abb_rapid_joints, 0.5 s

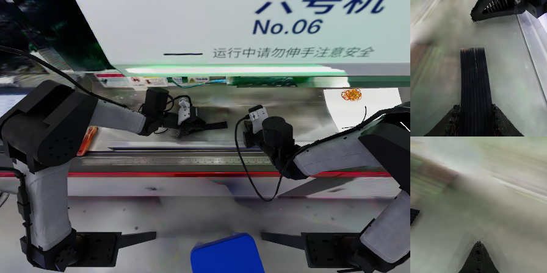R joints 35 115 37 49 11 3, 391 -135 16, 82 31 -48, 39 -92 7, 0. L joints -25 133 69 23 54 37, 387 28 12, 5 -93 -38, -100 -5 -3, 25. Camera 55 12 560, 46 1 -89, 0 -100 -1
T_ROB_R: MoveAbsJ [34.6,115.4,37.1,48.8,11.4,2.6], vmax, fine, tool0;
T_ROB_R: g_MoveTo 0.0;
T_ROB_L: MoveAbsJ [-24.7,132.9,68.9,23.2,54.4,36.9], vmax, fine, tool0;
T_ROB_L: g_MoveTo 25.3;

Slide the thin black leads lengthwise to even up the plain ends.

T_ROB_R: MoveAbsJ [32.0,110.0,33.6,52.9,9.4,1.3], vmax, fine, tool0;
T_ROB_L: g_MoveTo 24.0;
